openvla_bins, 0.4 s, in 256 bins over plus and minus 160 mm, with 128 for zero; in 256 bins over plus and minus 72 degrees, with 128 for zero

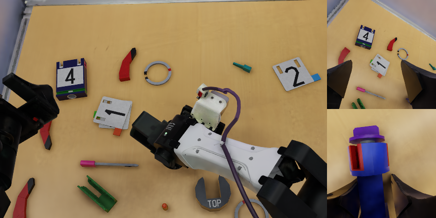R 90 71 887, 45 -25 86, 84 44 -31, 47. L -245 -16 668, -13 -70 70, 84 -45 -30, 85. Camera 854, -10 -43 -90

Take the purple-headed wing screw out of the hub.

130 129 129 128 128 128 145 128 128 128 128 128 128 255
